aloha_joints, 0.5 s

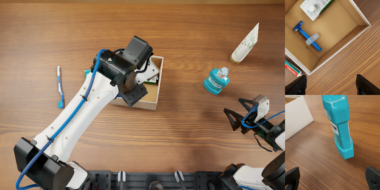R joints -46 89 26 -15 -69 -64, 260 -293 87, 73 58 -35, 54 -81 -22, 77. L joints -34 93 89 -76 -3 18, 278 80 210, 17 -6 -98, -76 -65 -9, 60. Camera 31 37 927, 30 0 -95, 1 -100 0
[-0.585, 1.628, 1.553, -1.321, -0.045, 0.314, 0.61, -0.806, 1.556, 0.459, -0.268, -1.212, -1.111, 0.79]

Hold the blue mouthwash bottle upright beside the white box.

[-0.643, 1.647, 1.616, -1.353, -0.058, 0.321, 0.62, -0.821, 1.676, 0.427, 0.056, -1.346, -1.183, 0.80]
